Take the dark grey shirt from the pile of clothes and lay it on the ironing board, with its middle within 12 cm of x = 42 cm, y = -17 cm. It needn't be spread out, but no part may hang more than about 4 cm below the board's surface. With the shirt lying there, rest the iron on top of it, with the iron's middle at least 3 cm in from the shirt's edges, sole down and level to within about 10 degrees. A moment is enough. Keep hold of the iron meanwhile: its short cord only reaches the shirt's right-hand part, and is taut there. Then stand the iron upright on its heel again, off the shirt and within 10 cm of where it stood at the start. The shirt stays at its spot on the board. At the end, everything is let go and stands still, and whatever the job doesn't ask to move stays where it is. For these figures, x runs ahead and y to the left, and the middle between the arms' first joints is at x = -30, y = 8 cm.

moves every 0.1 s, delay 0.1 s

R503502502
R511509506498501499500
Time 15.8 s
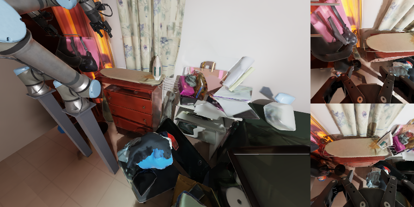C537 R408518486520587545592500460088 L261522553522589540591496458087

R524519512496502499500
R539532516494504498500
R553544517493505499500
R567558513491506499500
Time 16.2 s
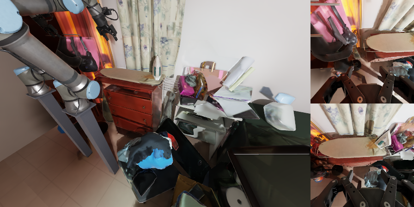C537 R421528491523589538590495456088 L261522553522589540591496458087

R580571505489506500500
R590584491488506500500
R596596474488507502500
R598608454489507504500
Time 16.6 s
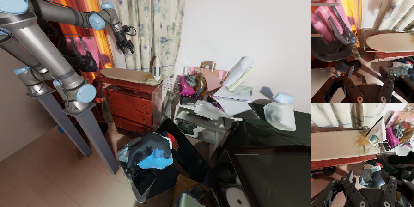C537 R452558490526594523586489450088 L261522553522589540591496458087

R561571465493505503500
R557576452493504504500
R558590434493505505500
R550581439494505505500
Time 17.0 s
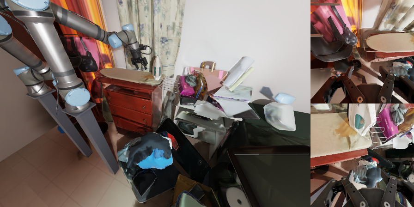C537 R478590471522597512583488446088 L261522553522589540591496458087

R537580432495505505500
R531590416495505506500
R526580424495504506500
R513575425496504506500
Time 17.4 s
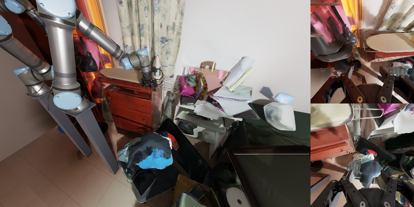C537 R491622442515599504580490441088 L261522553522589540591496458087

R503581415497505507500
R501571425498505506500
R491562433499504505500
R483563432499503505500
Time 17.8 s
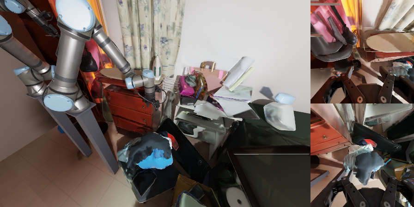C537 R492644419509600501578494437088 L261522553522589540591496458087

R473579413499504507500
R471562433500503506500
R475545451501503505500
R483527471500502503500
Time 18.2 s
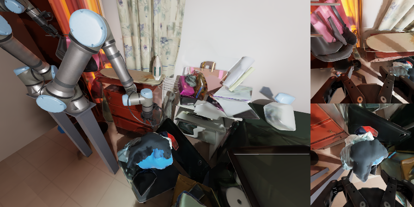C537 R482669392501600500575499434088 L261522553522589540591496458087

R493512488
R499503498
hold
hold
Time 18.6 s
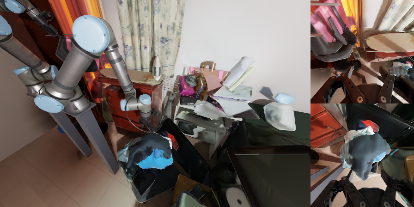C537 R480672389500600500575500433088 L261522553522589540591496458087

hold
R502509501
R507532502
R511560504
R509579505
R503579505
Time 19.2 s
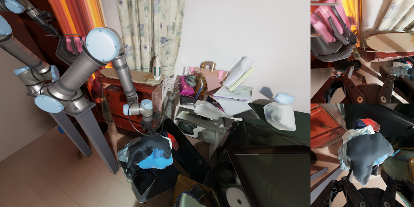C537 R483690390500600500575500433088 L261522553522589540591496458087

R499557503500501500500
R499527502
R500506501
hold
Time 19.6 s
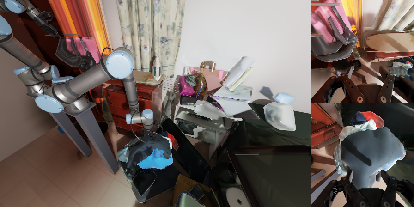C537 R483704391500600500574500433088 L261522553522589540591496458087

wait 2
R501501500
R501503500
R500504500
R499504500
R500503500
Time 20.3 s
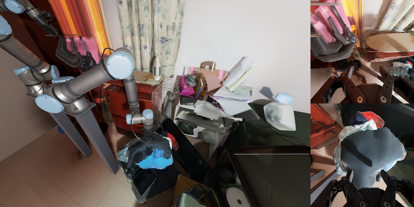C537 R483705391500600500574500433088 L261522553522589540591496458087

R500503500
R500502500
R499502500
R500502500
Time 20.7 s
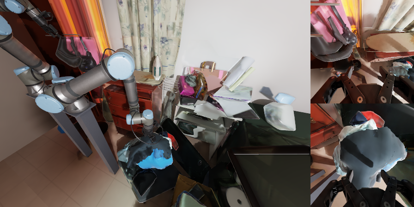C537 R483706391500600500574500433088 L261522553522589540591496458087

R500503500
R500503500
R500504500
R500503500
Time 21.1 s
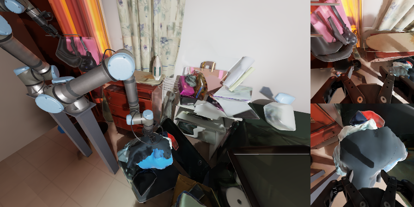C537 R483707391500600500574500433088 L261522553522589540591496458087

R500503500
hold
R499502500500500500460
R499501500500500500460
